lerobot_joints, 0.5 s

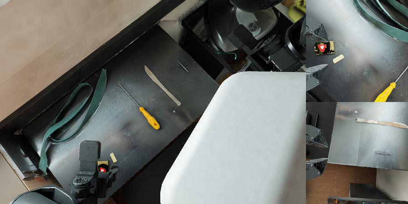R joints 8 -112 45 -143 -110 7 -24, 188 -303 93, 17 18 -97, 11 -98 -16, 24. L joints 75 118 33 -135 97 25 35, 261 186 63, 22 -22 -95, -71 -71 0, 49. Camera 166 58 877, 18 -16 -97, -66 -75 0
{"right_j1.pos": 8.2, "right_j2.pos": -112.1, "right_j3.pos": 44.8, "right_j4.pos": -143.2, "right_j5.pos": -109.7, "right_j6.pos": 7.4, "right_j7.pos": -23.8, "right_grip.pos": 26, "left_j1.pos": 74.5, "left_j2.pos": 118.5, "left_j3.pos": 32.9, "left_j4.pos": -135.4, "left_j5.pos": 96.9, "left_j6.pos": 25.5, "left_j7.pos": 34.7, "left_grip.pos": 53}

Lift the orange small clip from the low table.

{"right_j1.pos": 7.9, "right_j2.pos": -111.0, "right_j3.pos": 63.4, "right_j4.pos": -148.0, "right_j5.pos": -109.1, "right_j6.pos": -17.8, "right_j7.pos": -29.9, "right_grip.pos": 26, "left_j1.pos": 75.4, "left_j2.pos": 110.6, "left_j3.pos": 28.0, "left_j4.pos": -139.2, "left_j5.pos": 72.4, "left_j6.pos": 19.5, "left_j7.pos": 24.3, "left_grip.pos": 48}
